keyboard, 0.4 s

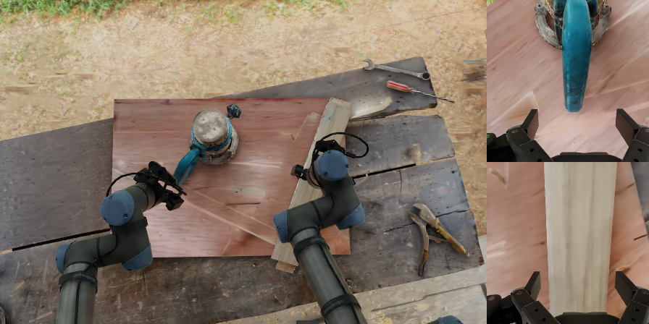R 217 1382 182, 0 100 0, 94 0 -35, 88. L -220 1335 167, 25 92 31, 76 1 -65, 87. Camera 1457, 0 98 17, 100 0 0

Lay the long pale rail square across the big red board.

R> f11 L> d5 f12 w6
